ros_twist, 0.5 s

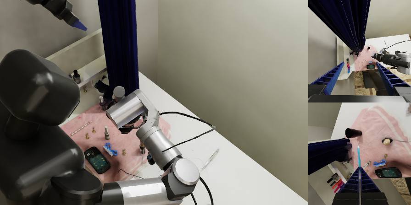R 370 76 144, 30 42 -85, -56 -64 -52, 5. L 344 219 539, 58 -9 -81, -15 -99 0, 103. Camera -113 -574 1208, 45 45 -77, 71 -70 0

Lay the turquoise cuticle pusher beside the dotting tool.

right_twist: {linear: {x: -0.091, y: 0.107, z: -0.042}, angular: {x: 0.04, y: -0.01, z: 0.47}}
right_gripper: {position: 0.000}
left_twist: {linear: {x: 0.000, y: 0.000, z: 0.000}, angular: {x: 0.00, y: 0.00, z: 0.00}}
left_gripper: {position: 0.103}
